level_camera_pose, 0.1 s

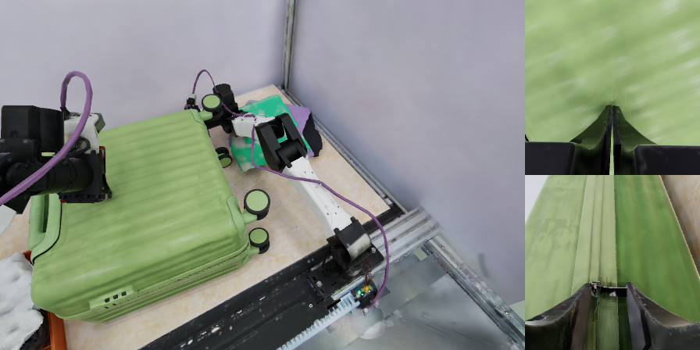R -255 639 626, -89 1 -46, 3 100 -3, 35. L -320 484 322, 0 79 61, 100 0 0, 0. Camera 753, 0 80 60, 100 0 0
R436660406411501454503600497035 L420621330500579561600500500000

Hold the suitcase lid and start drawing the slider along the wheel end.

R436658405412501452502600498034 L420625329500582557600500500000
